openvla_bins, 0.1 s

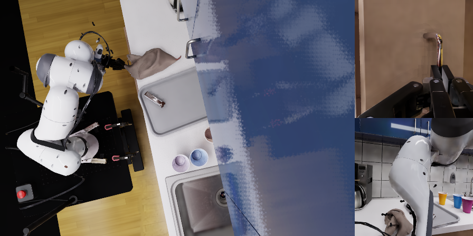R -310 -319 1314, 86 13 50, -51 18 84, 7. Camera 1362, 0 -6 -100

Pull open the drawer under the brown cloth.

121 130 128 128 128 128 0
